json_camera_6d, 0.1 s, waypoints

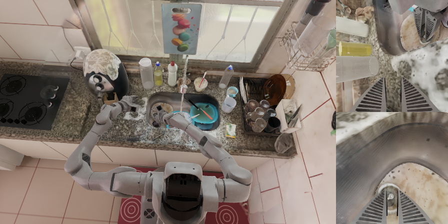R -94 23 1566, -34 -8 94, 84 -48 26, 22. L -228 -88 1421, 30 -25 92, -20 93 32, 33. Camera 1420, 1 -48 -88
{"right": {"position": [-0.094, 0.023, 1.566], "rotation": [-0.429, -0.874, -0.227, 0.838, -0.479, 0.261], "gripper": 0.022}, "left": {"position": [-0.228, -0.088, 1.421], "rotation": [0.933, 0.279, -0.226, -0.200, 0.926, 0.319], "gripper": 0.033}}

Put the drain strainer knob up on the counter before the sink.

{"right": {"position": [-0.096, 0.022, 1.567], "rotation": [-0.416, -0.878, -0.235, 0.842, -0.470, 0.265], "gripper": 0.022}, "left": {"position": [-0.228, -0.088, 1.420], "rotation": [0.933, 0.280, -0.224, -0.201, 0.926, 0.319], "gripper": 0.033}}
